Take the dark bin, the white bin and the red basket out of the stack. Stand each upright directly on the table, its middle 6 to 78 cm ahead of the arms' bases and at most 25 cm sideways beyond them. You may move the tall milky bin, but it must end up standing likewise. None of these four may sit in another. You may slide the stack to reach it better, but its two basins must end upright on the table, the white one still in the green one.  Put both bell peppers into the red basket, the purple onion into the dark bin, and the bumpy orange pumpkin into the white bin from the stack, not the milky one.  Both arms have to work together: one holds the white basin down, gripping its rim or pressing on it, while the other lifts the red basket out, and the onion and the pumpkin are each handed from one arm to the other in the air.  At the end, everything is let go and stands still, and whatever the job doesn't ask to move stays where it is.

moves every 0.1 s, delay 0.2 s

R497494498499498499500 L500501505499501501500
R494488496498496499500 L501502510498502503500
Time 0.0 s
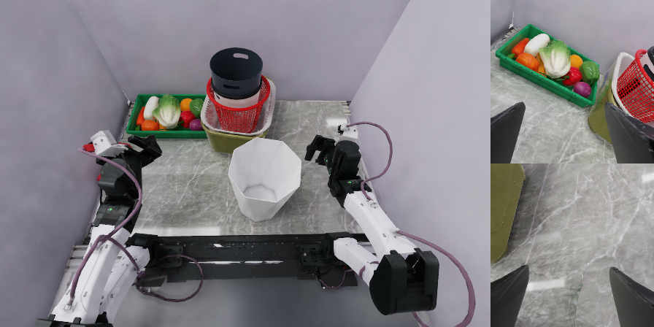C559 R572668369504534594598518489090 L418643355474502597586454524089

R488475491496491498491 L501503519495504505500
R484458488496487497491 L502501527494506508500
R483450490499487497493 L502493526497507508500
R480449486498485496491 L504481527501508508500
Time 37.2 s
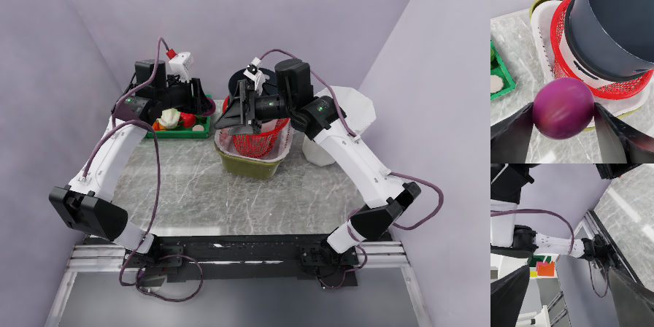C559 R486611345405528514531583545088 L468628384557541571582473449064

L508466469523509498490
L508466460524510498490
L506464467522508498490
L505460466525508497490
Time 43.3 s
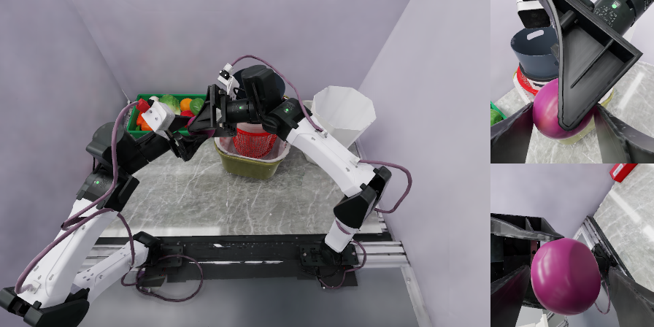C559 R469617347405529514532583545088 L471611345576495565565510425064

R500498500
hold
hold
hold
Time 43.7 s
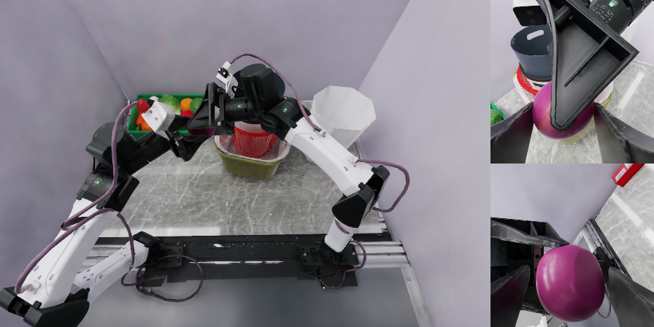C559 R468615348405528514531584545088 L471611345576495565565510425064

hold
R500501500500500499460
R500501500500500499460
R500501500500500499460
R500500498500499500460
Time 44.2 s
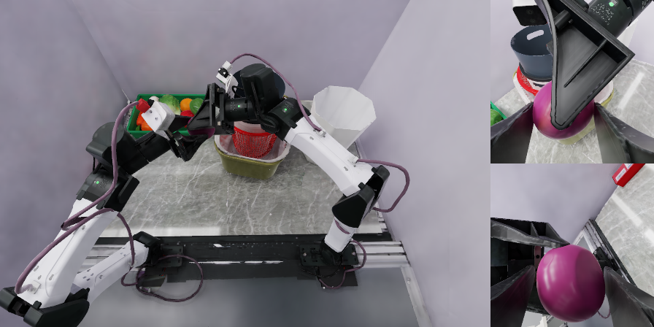C559 R468616348405528515532583545070 L471611345576495565565510425064

R500500498500499500460
R500500498500499500460
L500500500500500500526
L500500500500500500526
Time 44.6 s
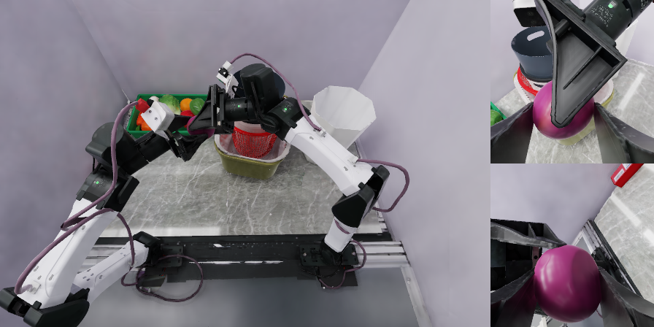C559 R468616348405528515532583545061 L471611345576495565565510425064

L500500500500500500524
hold
hold
hold
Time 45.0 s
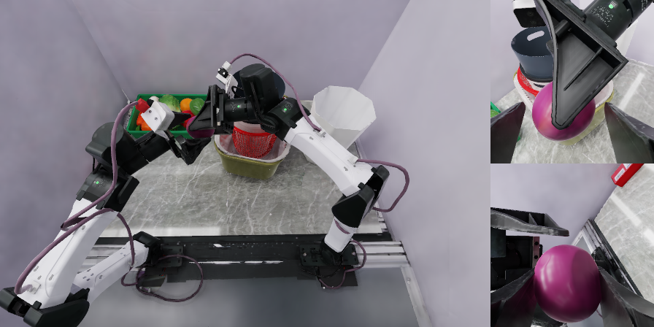C559 R468616348405528515532583545061 L471611345576495565565510425089

hold
L495501494
L489501489
R509498500 L481499487498498500500
R517495499 L474497487495497500500
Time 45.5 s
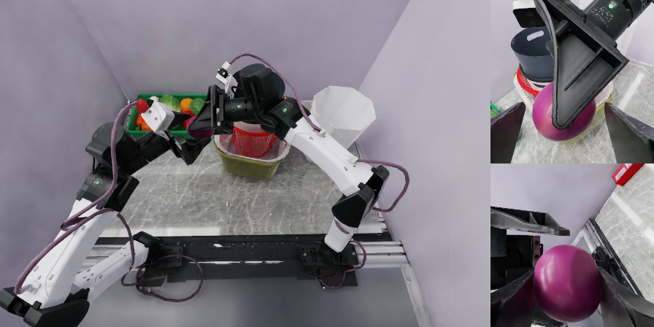C559 R468616348405528514531583545061 L471611345576494565565510424089

R531492496501501499490 L482494502491496500490
R543488493502502499490 L492487517488495500490
R549485490504503499490 L501484524488495500493
R549484485507504499490 L506491535485493500491
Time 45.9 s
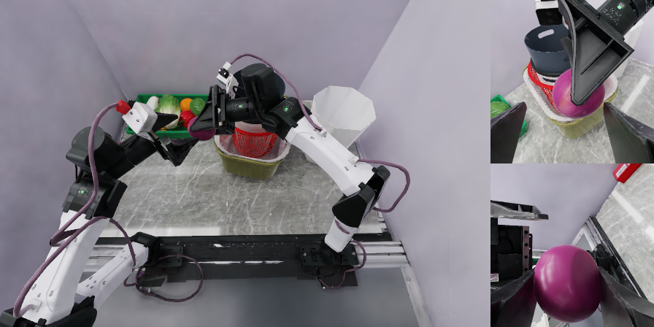C559 R471615348405529514532584545061 L463605343572494569569508428080

R545489483509505498490 L507497538484491501491
R543496484509507496490 L508493539485489501493
R533503490507507495490 L504493529489490501500
R533505494508509494490 L503498530489489501491
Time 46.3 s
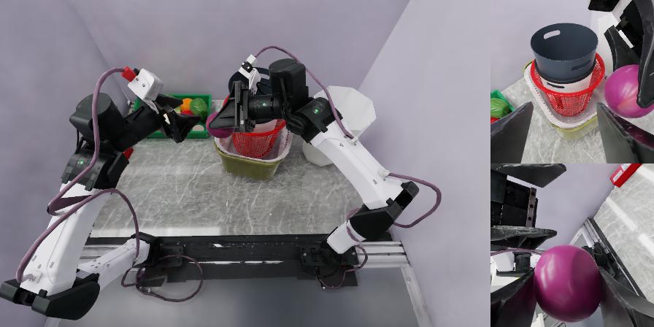C559 R484607342405526519532580550061 L467602356569504572572499431071

R534508494509511494490 L504498530490489501491
R540511493511513493490 L508495537490488501493
R534509495509512494490 L507499531491490502500
R536505495511513494490 L508507531490489503490
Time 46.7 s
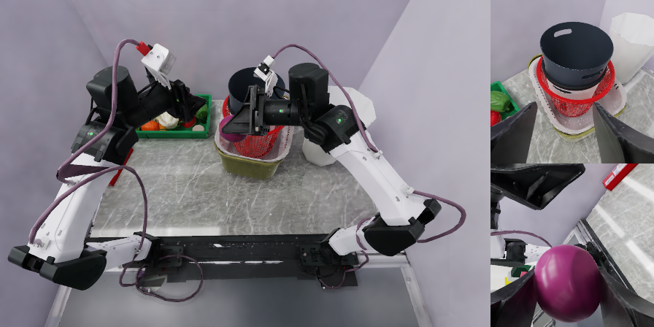C559 R493606338407526527537575555061 L470599367563511577577494437062

R537508496511514493490 L508509531490489503491
R540516496511515491490 L512505535491488503494
R534516499508513492490 L508506528492490503500
R536515498509513492490 L509513527491489504500
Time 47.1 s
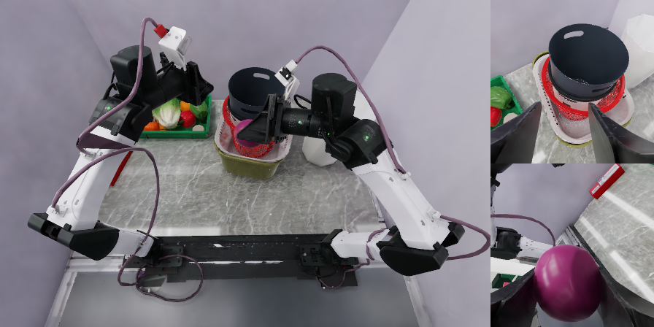C559 R502604333411525538544567560061 L475601378557519580582490444053

R537518499510514492490 L510516526491488504500
R541523497510515490490 L514514530492488504500
R535519499508513492490 L511514524493490504500
R530516501507512493490 L508519521493490505500
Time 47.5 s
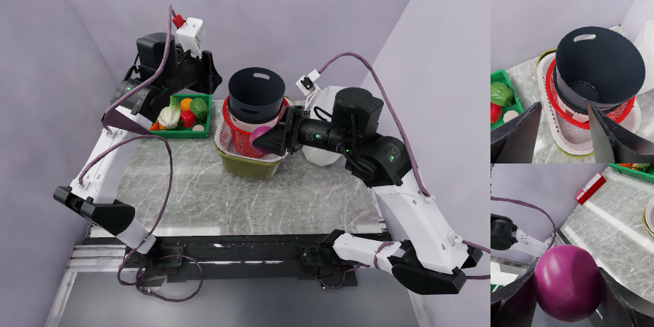C559 R511604330415524547551560562061 L479604387550526582586489451053

R524518504505511493490 L505518515494490505500
R521523506503510492490 L506511513496491504500
R519522506503510493490 L506509511497492504500
R517518505503509494490 L504509509497493504500
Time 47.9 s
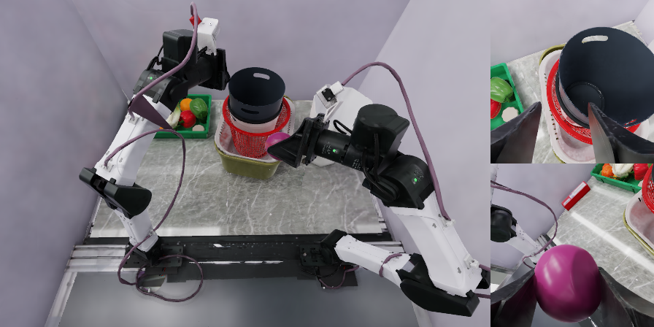C559 R519605327420522556558552563061 L484610395542534584591489459053

R515517505502508494490 L502509507497494503500
R511515506501506495490 L500505503498495503500
R509516507500505495490 L501504502498496502500
R507517507499505495490 L502503501499496502500
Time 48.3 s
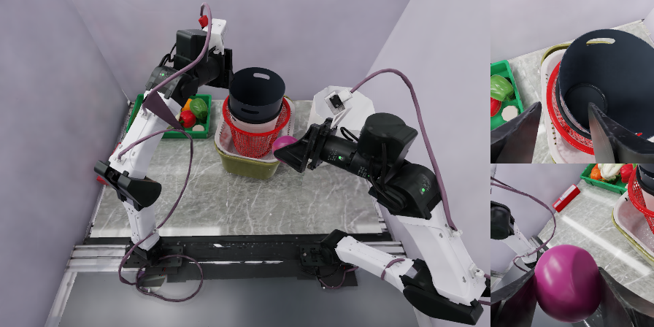C559 R523606326423521560561549562061 L486613399538537585592490463053

R508517507499505495490 L503504502499496502500
R508516506499505496490 L504506503499496503500
R508516506500505496490 L503505503499497502500
R507515506499505496490 L501503501499497502500
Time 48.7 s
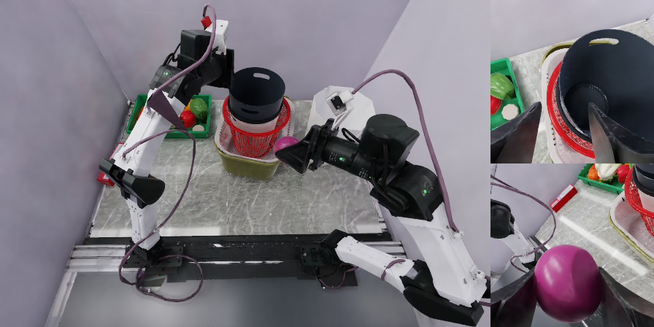C559 R523606326423522560562548562061 L487614400536538585593491465053

R506515507499505496490 L499501499499498502500
R505514508499504496490 L499498498
R504514508499504497490 L499497498
R504512506499503497490 L499499497
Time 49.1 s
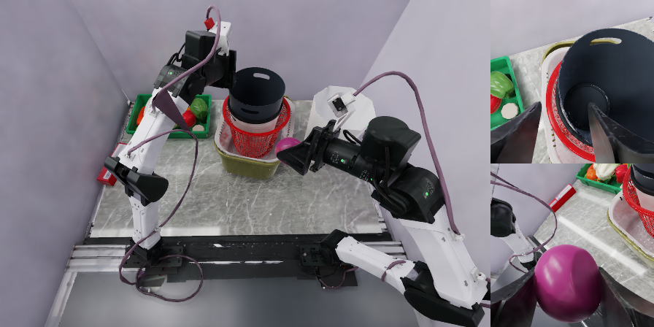C559 R524607326424522561563547561061 L487616401535539585594491466053

R503507504500503498490 L500500498
R502501502
hold
hold
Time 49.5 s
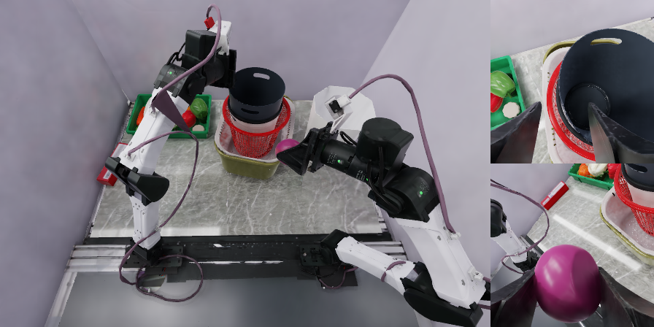C559 R525610327427525564567546559061 L487615400533540585594492467053

hold
hold
hold
L501504505501499500500
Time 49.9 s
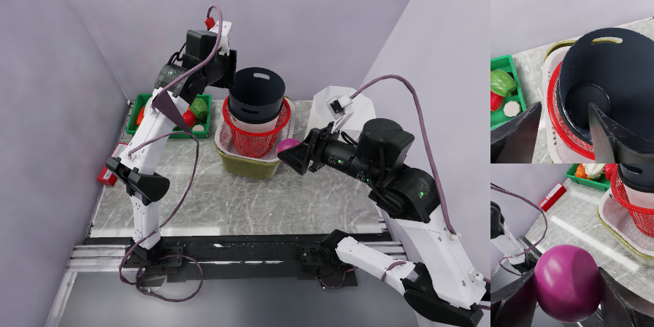C559 R526610327428525564567546558061 L487615400533540585594492467053

L502508510500498500500
L504516519500496500500
L506522526500496499500
L507522528501495499500
L505512522503496498500
L502506519504496497500
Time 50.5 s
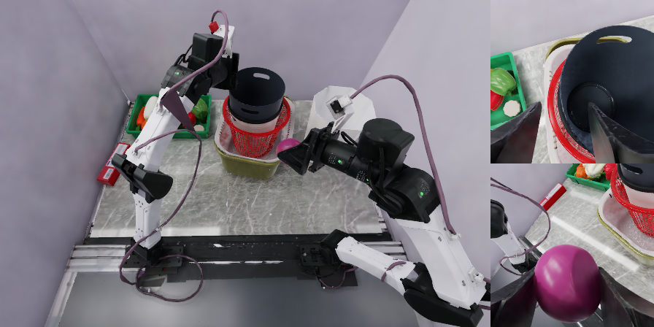C559 R526610327428525564567546558061 L488621404530543585595494470053

L502503516504497497500
L502506516503497497500
L502510515501498498500
L501513515
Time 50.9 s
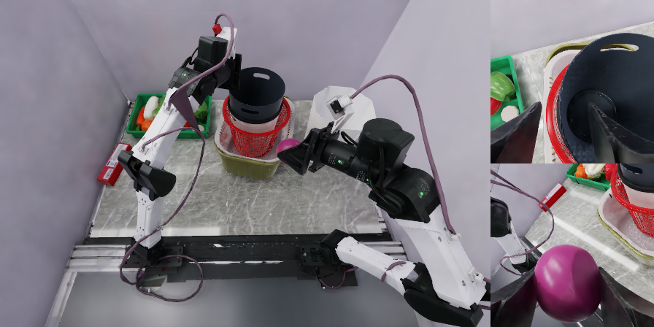C559 R526610327428525564567546558061 L490623409528540587596493472053

L501513514
L500508512
L500504511502498498500
L500504511502498498500
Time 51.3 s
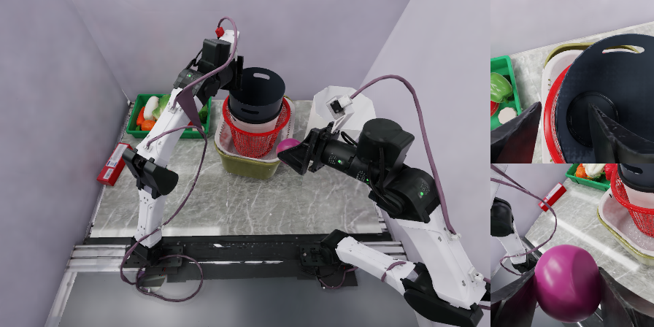C559 R526610327428525564567545558061 L491627411528542586596494472053

L499504510502498498500
L498504509
L498504508
L498504507
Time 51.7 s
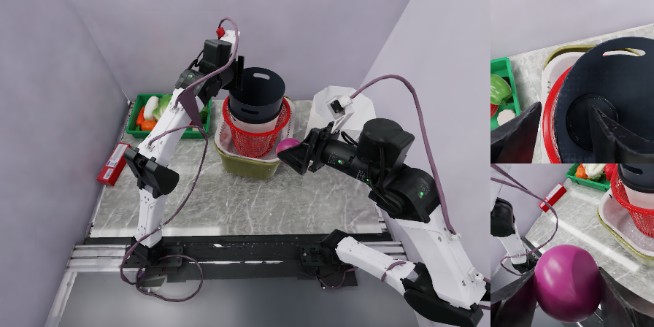C559 R526610327427524564567545558061 L492627412528541587596493473053

L497505507
L497505507
L498505505
L498502504
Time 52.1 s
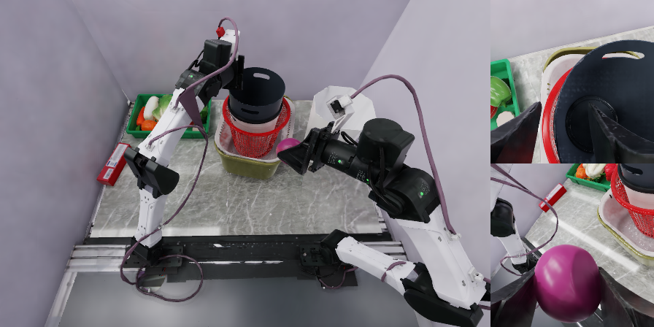C559 R526610327427524564567545558061 L492627412528540587596493473053

L498500503
L497498501
L498498501
hold
